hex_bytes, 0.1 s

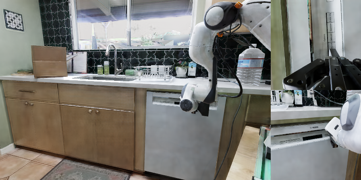R 468 325 1003, 54 25 80, -13 97 -22, 0. Camera 181, 0 21 98, 100 -1 0

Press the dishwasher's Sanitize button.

8897FE865800800800FFE
